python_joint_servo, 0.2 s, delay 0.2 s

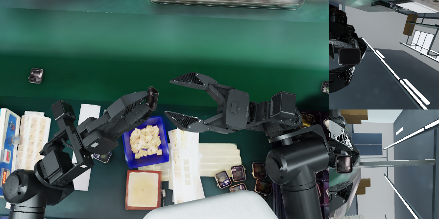R joints 0 -12 11 -118 -27 14 64, 368 48 338, 11 96 26, 99 -11 -1, 62. L joints 20 22 9 -114 143 54 6, 368 94 314, 56 -77 31, 6 40 91, 37. Camera 151 48 1089, 25 1 -97, 5 -100 0
right.servo_j([-0.006, -0.210, 0.191, -2.051, -0.473, 0.245, 1.120])
right.gripper.move(0.062)
left.servo_j([0.343, 0.380, 0.155, -1.983, 2.491, 0.944, 0.108])
left.gripper.move(0.037)

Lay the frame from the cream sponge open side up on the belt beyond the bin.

right.servo_j([-0.021, -0.243, 0.226, -2.031, -0.502, 0.214, 1.081])
right.gripper.move(0.064)
left.servo_j([0.323, 0.378, 0.140, -1.975, 2.498, 0.935, 0.111])
left.gripper.move(0.026)
